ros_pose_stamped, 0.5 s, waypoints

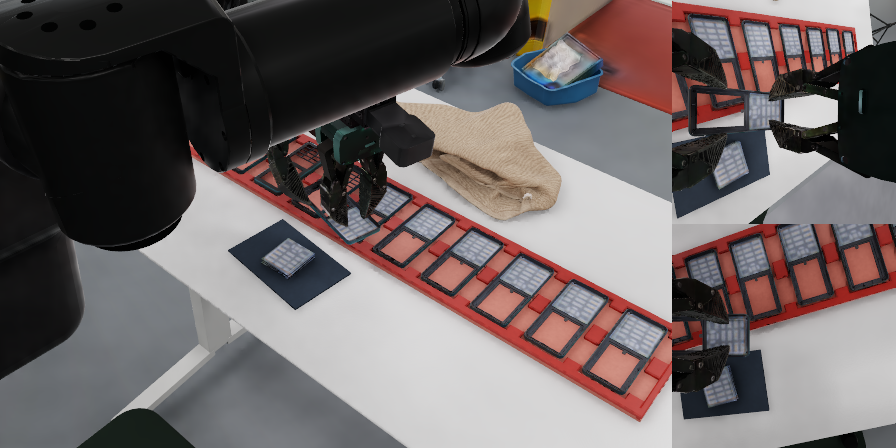R 417 -56 74, 1 0 -100, -97 26 -1, 27. L 433 10 62, -18 -68 -71, -97 25 0, 54. Camera -182 -559 763, 55 49 -67, 67 -75 0
right_pose: {position: {x: 0.4171, y: -0.0556, z: 0.0743}, orientation: {x: -0.609, y: 0.793, z: -0.003, w: 0.003}}
right_gripper: {position: 0.0272}
left_pose: {position: {x: 0.4334, y: 0.0102, z: 0.0622}, orientation: {x: 0.565, y: -0.731, z: 0.235, w: 0.302}}
left_gripper: {position: 0.0537}

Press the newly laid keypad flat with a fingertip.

right_pose: {position: {x: 0.4170, y: -0.0552, z: 0.0703}, orientation: {x: -0.609, y: 0.793, z: -0.001, w: 0.003}}
right_gripper: {position: 0.0236}
left_pose: {position: {x: 0.4330, y: 0.0104, z: 0.0616}, orientation: {x: 0.564, y: -0.732, z: 0.235, w: 0.303}}
left_gripper: {position: 0.0398}
